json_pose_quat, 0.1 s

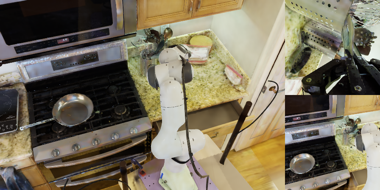R 702 -395 225, 93 -16 -32, 36 32 88, 4. Camera -499 485 1556, 56 -33 -76, -51 -86 0
{"arm": {"position": [0.702, -0.395, 0.225], "rotation": [0.507, 0.509, 0.635, 0.283], "gripper": 0.004}}

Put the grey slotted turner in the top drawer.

{"arm": {"position": [0.690, -0.391, 0.255], "rotation": [0.505, 0.508, 0.639, 0.281], "gripper": 0.000}}
